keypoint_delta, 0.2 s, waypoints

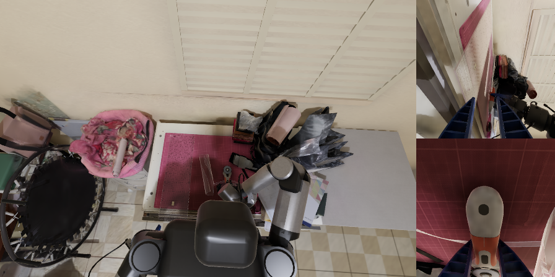R 117 1143 244, 1 93 38, -100 0 3, 28. L -230 1123 24, 37 14 92, 5 -99 13, 27. Camera 1173, 1 91 42, 100 -1 0

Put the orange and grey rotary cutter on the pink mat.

R500512495472499502528499500 L500500500500496501500504499
